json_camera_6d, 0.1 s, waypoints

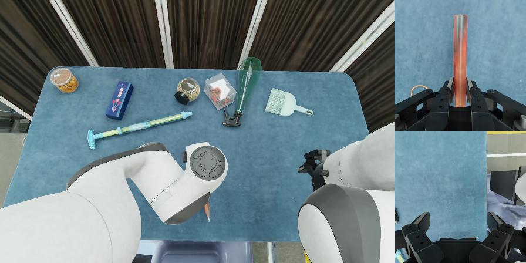R 248 136 500, -2 40 92, -8 91 -40, 85. L 15 173 715, -2 35 94, 98 -20 9, 18. Camera 813, 2 -37 -93
{"right": {"position": [0.248, 0.136, 0.500], "rotation": [0.997, 0.079, -0.017, -0.080, 0.914, -0.398], "gripper": 0.085}, "left": {"position": [0.015, 0.173, 0.715], "rotation": [-0.216, -0.915, 0.341, 0.976, -0.197, 0.091], "gripper": 0.018}}

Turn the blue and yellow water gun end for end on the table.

{"right": {"position": [0.248, 0.136, 0.500], "rotation": [0.997, 0.079, -0.017, -0.080, 0.914, -0.398], "gripper": 0.085}, "left": {"position": [0.011, 0.173, 0.706], "rotation": [-0.207, -0.908, 0.363, 0.978, -0.184, 0.098], "gripper": 0.000}}
